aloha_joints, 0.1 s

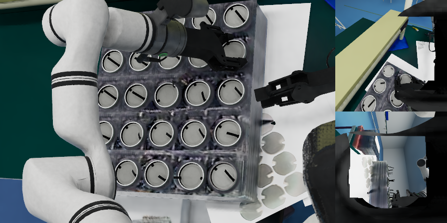R joints 32 118 -124 -39 -31 -66 -42, 302 117 137, 9 100 1, 0 -1 100, 30. L joints -49 -91 92 58 110 89 -116, 420 155 101, 8 -43 -90, -98 -18 0, 47. Camera 3 16 902, 38 30 -87, -21 -89 -40
[-0.861, -1.594, 1.603, 1.016, 1.924, 1.558, -2.024, 0.77, 0.555, 2.058, -2.166, -0.683, -0.536, -1.151, -0.727, 0.49]

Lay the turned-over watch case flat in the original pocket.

[-0.852, -1.607, 1.609, 1.002, 1.933, 1.537, -2.008, 0.67, 0.556, 2.058, -2.166, -0.684, -0.537, -1.150, -0.726, 0.50]
